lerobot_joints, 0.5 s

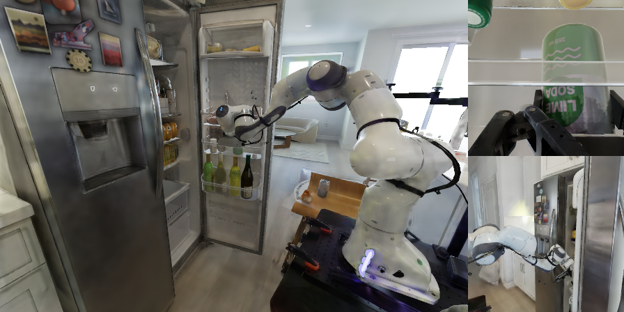R joints -45 45 40 -87 -93 117 107, 732 -331 971, 22 -75 -63, 96 28 0, 67. Camera 80 633 1254, 55 -78 -30, -81 -58 2
{"j1.pos": -44.5, "j2.pos": 44.8, "j3.pos": 40.3, "j4.pos": -87.4, "j5.pos": -92.6, "j6.pos": 116.6, "j7.pos": 106.9, "grip.pos": 76}

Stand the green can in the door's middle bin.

{"j1.pos": -44.5, "j2.pos": 45.9, "j3.pos": 40.8, "j4.pos": -86.2, "j5.pos": -92.5, "j6.pos": 115.6, "j7.pos": 106.7, "grip.pos": 30}
